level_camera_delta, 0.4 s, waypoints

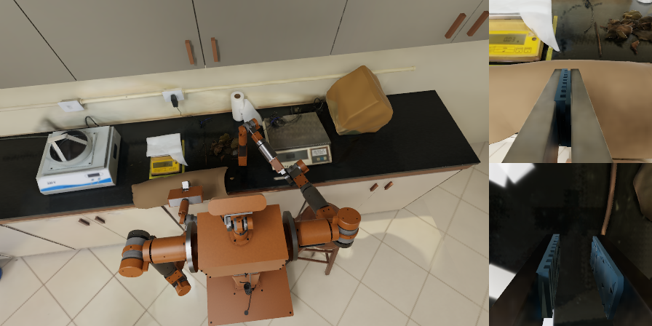R -42 1322 749, -2 100 0, 1 0 100, 22. L -320 1229 556, -12 57 81, 99 1 14, 0. Camera 1369, -2 88 48, 100 2 0

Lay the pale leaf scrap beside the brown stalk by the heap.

R437505399499487508507 L500500500
